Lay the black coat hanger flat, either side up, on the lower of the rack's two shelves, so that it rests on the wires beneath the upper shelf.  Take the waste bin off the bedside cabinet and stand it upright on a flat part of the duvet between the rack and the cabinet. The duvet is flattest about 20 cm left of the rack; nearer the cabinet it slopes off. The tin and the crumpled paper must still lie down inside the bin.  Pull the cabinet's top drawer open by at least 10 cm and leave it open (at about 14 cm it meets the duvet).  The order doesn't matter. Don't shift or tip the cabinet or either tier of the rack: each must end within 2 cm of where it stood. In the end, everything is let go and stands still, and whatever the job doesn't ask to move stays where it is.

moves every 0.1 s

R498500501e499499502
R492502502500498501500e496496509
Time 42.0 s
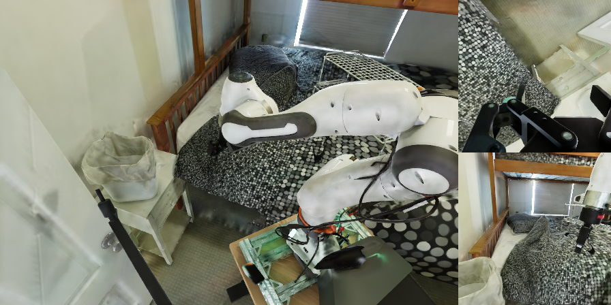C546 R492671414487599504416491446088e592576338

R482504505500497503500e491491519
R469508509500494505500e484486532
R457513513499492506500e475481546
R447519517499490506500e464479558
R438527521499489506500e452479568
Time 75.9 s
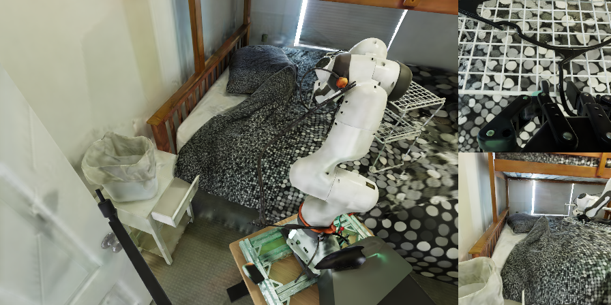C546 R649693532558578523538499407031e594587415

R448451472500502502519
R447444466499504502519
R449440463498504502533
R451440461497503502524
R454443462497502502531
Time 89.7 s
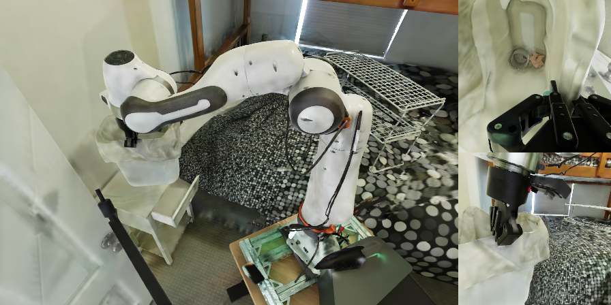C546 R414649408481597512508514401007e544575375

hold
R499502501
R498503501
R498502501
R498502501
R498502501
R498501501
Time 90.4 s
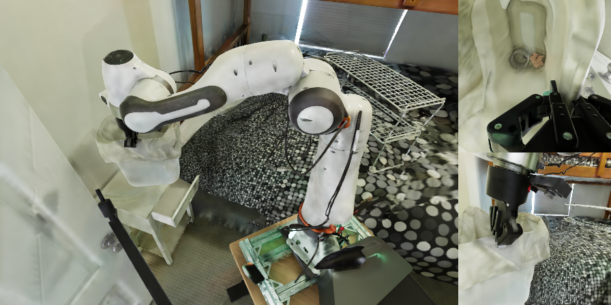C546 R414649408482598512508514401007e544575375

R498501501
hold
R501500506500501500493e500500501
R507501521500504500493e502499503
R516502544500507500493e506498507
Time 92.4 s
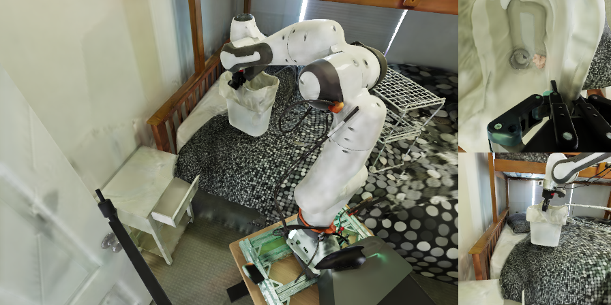C546 R507657507499598520434514426007e564572389

R611507516502519503493e524493481
R611507506502519502493e521494479
R605507497502519502493e518494477
R609508491502520502493e516494476
R608508486503520502493e514495475
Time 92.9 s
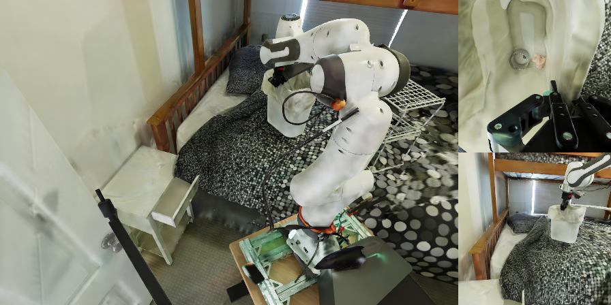C546 R561660515505598519414514451007e572571386

R593507481503517502493e510495475
R568505480503512502493e506496476
R539503481503507502493e503496479
R514502486503503502493e500497482
R499501489503501501493
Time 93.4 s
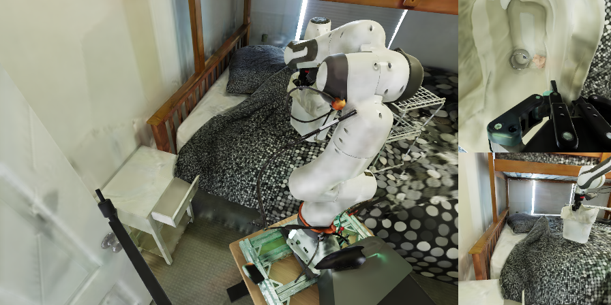C546 R586662512508598518407514465007e575570383

R493500491503499501493
R494500492503499501493
R497500492503500501493
R498500492503500501493
R499500492
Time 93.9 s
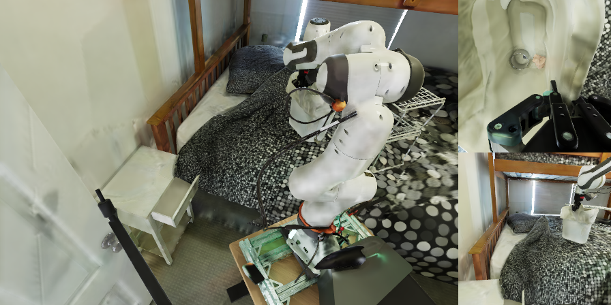C546 R584662511507598520407514465007e575570381

R499500493
R499500496
hold
hold
R500501502
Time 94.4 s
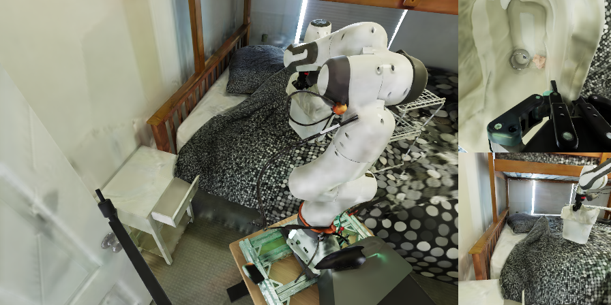C546 R584662509507597521407514465007e574569379

R501501502
R501501502
R501511503
R500522504
R500529504
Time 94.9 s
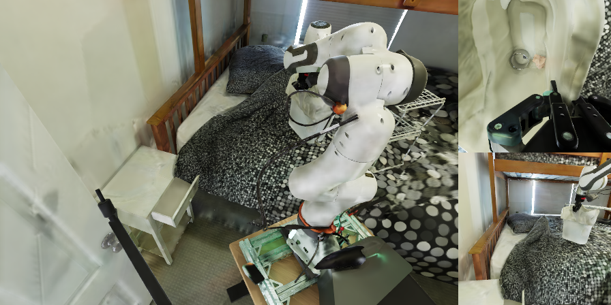C546 R584664509507597522408514465007e574569379

R501533504
R501530504
R501526504
R501522503
R501519503
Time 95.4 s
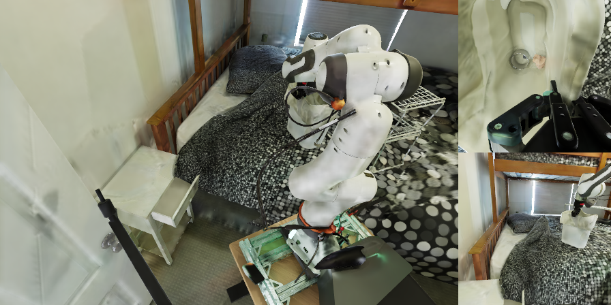C546 R584674510506597521408514464007e575570383

R501514502
R501509502
R501508502
R501508502
R500508502
R500508502
R500507502499501500540
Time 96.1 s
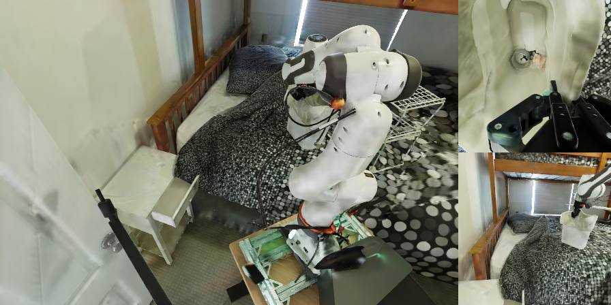C546 R584675510506597522408514465007e575570384

R500507502499501500540
R500507501499501500540
R501503500499501500540
R501498499499501500540
R501494499500501499540
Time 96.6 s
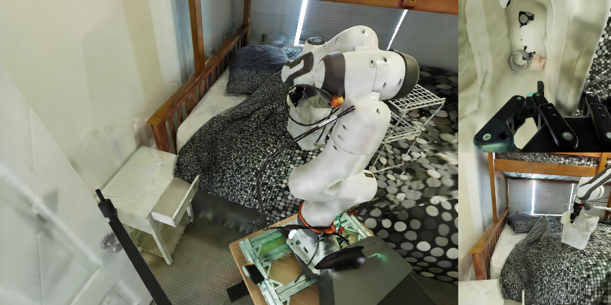C546 R584679511506598521408514464042e575571386

R501494499500501499531
R501495498500500499523
R500496497499500500514
R500497496499500500506
R500498496
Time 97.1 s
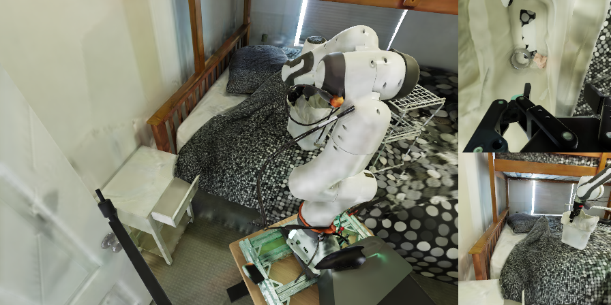C546 R584677511507597522407514465074e575571386

R499498496
R499499497
R499500498
hold
hold
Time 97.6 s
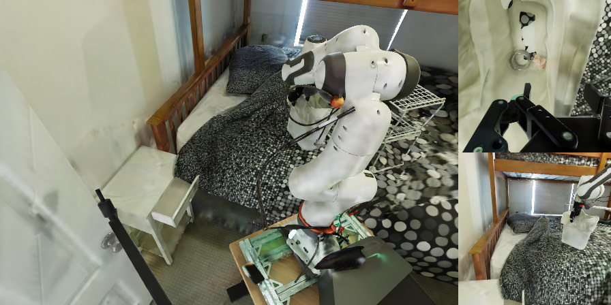C546 R584677510507598521407514465074e575571385

hold
R499491498
R499480495
R498462492
R498448490
R498437488501500500505
R499433488501500501505
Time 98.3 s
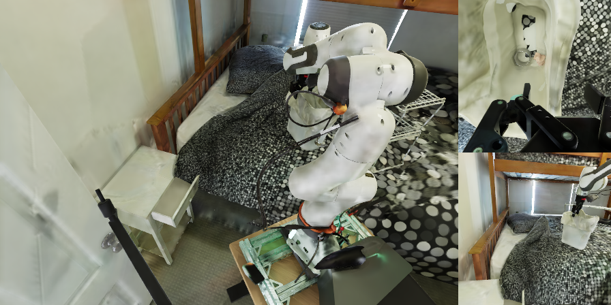C546 R584662507508598520407515465077e574569377

R501435489501500501510
R503439490500499501506
R503452494500499501508
R502463497
R500480501
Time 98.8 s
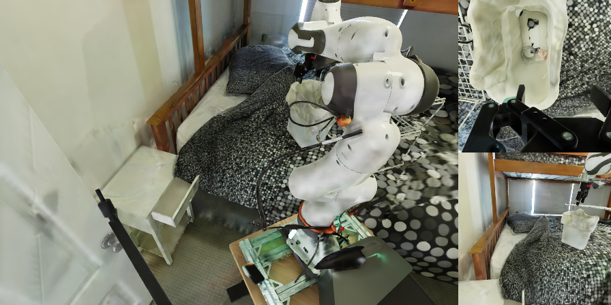C546 R585641503509597521407515467088e574569368

R499492503499497502500
R498499504499497502500
R498502504499497502500
R498502505500497502500
R497501505500497502500
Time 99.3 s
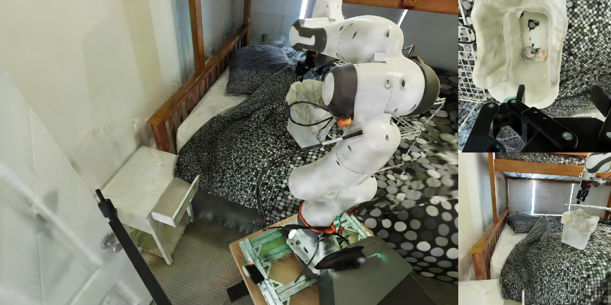C546 R586639502509597521407515467088e574569368

R497501505500497502500
R498501505
R499501505
R500501504
R500501503
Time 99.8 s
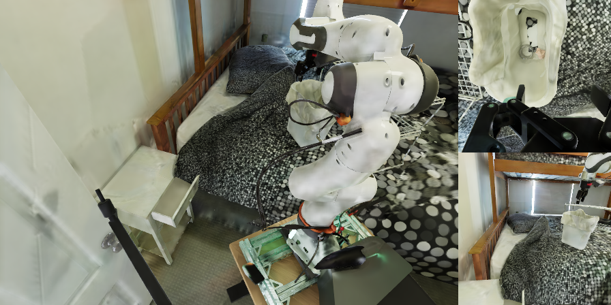C546 R585640503506598521408514464088e574569369

R500500501
hold
hold
hold
hold
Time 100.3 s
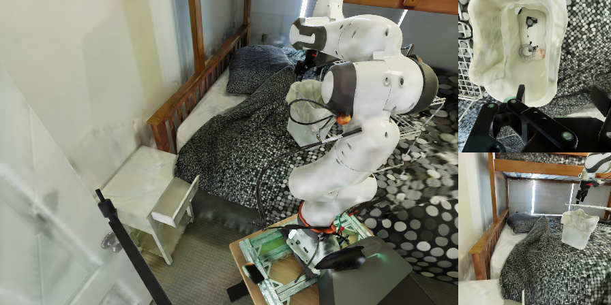C546 R585640504506598521408514464088e574569370

hold
hold
hold
hold
hold
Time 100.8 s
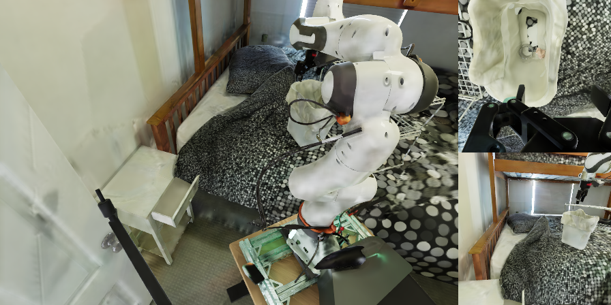C546 R585640504506598521408514464088e574569370

hold
hold
hold
hold
hold
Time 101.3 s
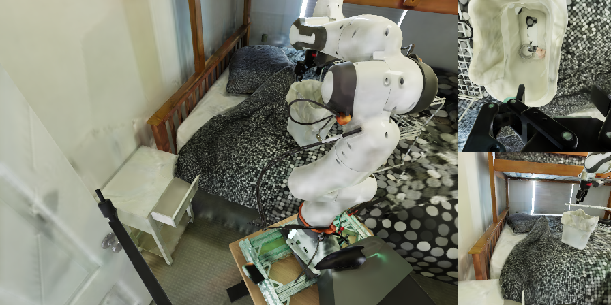C546 R585640504506598521408514464088e574569370

done
